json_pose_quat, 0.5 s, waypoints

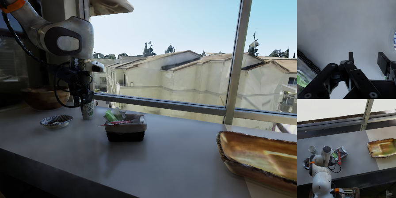R 381 110 152, 7 25 -97, 0 97 25, 45. Camera -4 -470 333, 84 50 -22, 51 -86 2
{"arm": {"position": [0.381, 0.110, 0.152], "rotation": [0.034, 0.002, 0.992, 0.125], "gripper": 0.045}}

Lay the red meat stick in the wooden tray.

{"arm": {"position": [0.378, -0.056, 0.156], "rotation": [0.002, -0.045, 0.998, -0.047], "gripper": 0.046}}
